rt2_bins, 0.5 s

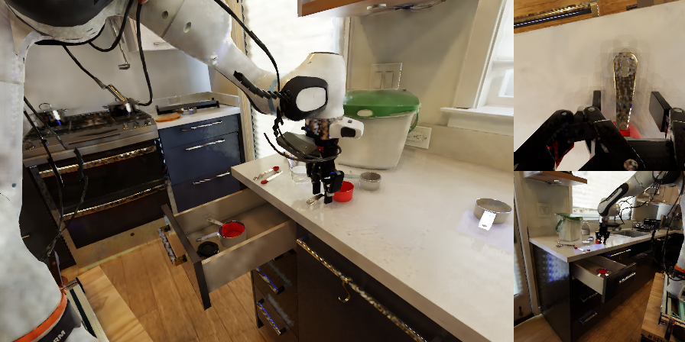R 604 -181 23, 0 0 -100, 45 89 0, 50. Camera 80 -479 372, 64 65 -41, 69 -72 -8

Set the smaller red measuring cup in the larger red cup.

0 128 129 128 128 127 128 226
